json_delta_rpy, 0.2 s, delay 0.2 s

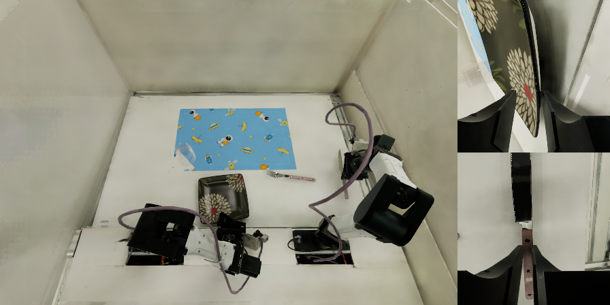R 238 -443 55, 37 -5 -93, -13 -99 0, 11. L 73 56 30, 82 -12 -56, -57 -5 -82, 35. Camera -111 43 853, 50 -1 -86, -1 -100 0

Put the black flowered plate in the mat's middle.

{"right": {"position": {"x": 9.0, "y": 26.0, "z": 0.6}, "rotation": {"roll": -0.1, "pitch": 0.1, "yaw": 7.9}, "grip": 0.00}, "left": {"position": {"x": 2.8, "y": 0.2, "z": 0.3}, "rotation": {"roll": 0.1, "pitch": -0.1, "yaw": -0.1}, "grip": 0.00}}
